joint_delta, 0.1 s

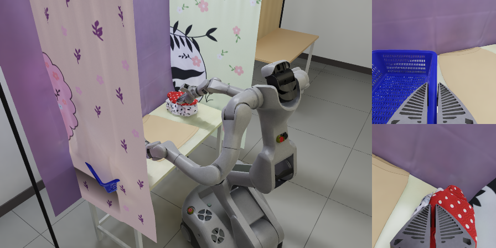R joints -30 -2 -35 -68 -10 -52 11, 654 -21 112, 77 16 -62, 51 -75 43, 8. L joints 98 30 -32 -115 -31 42 -15, 376 498 95, 84 1 -55, 1 -100 0, 22. Base. Camera -992 1108 1282, 67 -49 -56, -59 -81 0

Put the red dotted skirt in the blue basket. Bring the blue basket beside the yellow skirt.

R500490495476497485513492 L500500495486494517505478 B500500500
